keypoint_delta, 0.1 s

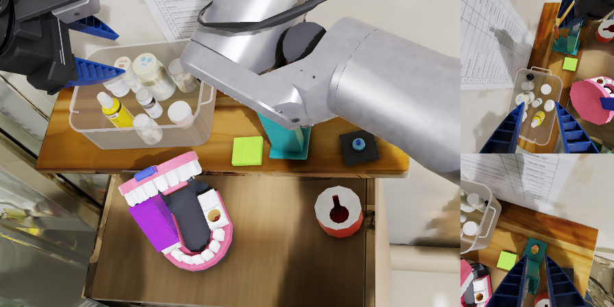R -103 571 412, -9 87 48, 98 0 19, 24. L -295 479 416, 41 87 29, 15 24 -96, 45. Camera 717, -25 85 46, 96 28 0

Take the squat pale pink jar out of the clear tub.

R500500500 L503517501503496515487502503
